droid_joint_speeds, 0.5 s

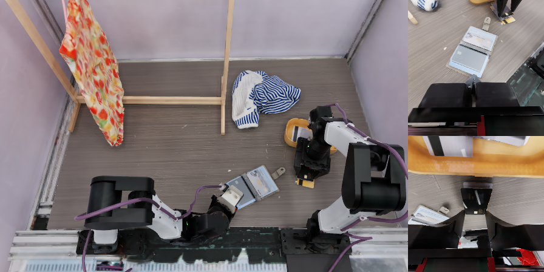R joints -4 90 47 -44 1 10, 218 -313 26, 5 -2 -100, -24 -97 1, 53. L joints -88 106 30 44 -40 -24, 112 -67 19, 66 -62 -42, -67 -74 5, 0. Camera -172 0 960, 50 2 -87, 0 -100 -3

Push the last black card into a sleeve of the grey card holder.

[0.00, -0.06, 0.09, -0.15, 0.00, 0.00, 0.43, 0.00, 0.00, 0.00, 0.00, 0.00, 0.00, 1.00]
